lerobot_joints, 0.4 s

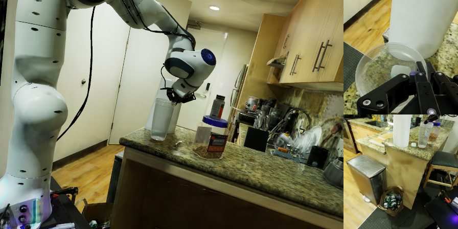R joints -5 -3 -1 -123 59 125 78, 606 77 190, 37 66 -66, 87 -49 -1, 8. Camera -200 -668 344, 72 67 -19, 69 -69 22
{"j1.pos": -5.5, "j2.pos": -3.1, "j3.pos": -1.2, "j4.pos": -123.0, "j5.pos": 59.0, "j6.pos": 125.1, "j7.pos": 78.0, "grip.pos": 9}

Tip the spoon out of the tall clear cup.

{"j1.pos": -5.4, "j2.pos": -2.8, "j3.pos": -1.2, "j4.pos": -123.2, "j5.pos": 60.0, "j6.pos": 125.3, "j7.pos": 77.1, "grip.pos": 40}
